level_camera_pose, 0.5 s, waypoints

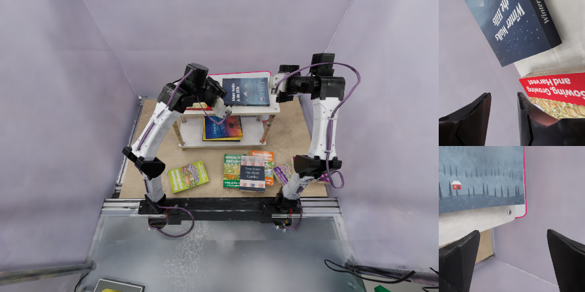R 241 519 590, -61 49 62, 0 -78 62, 78. L -17 527 573, 58 55 60, -47 83 -31, 32. Camera 952, -1 87 49, 100 1 0
R560630398439549562500422562078 L496632393558555560453583469032

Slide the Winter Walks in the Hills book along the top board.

R560630398439549562500422562079 L500636392556561556440577476031
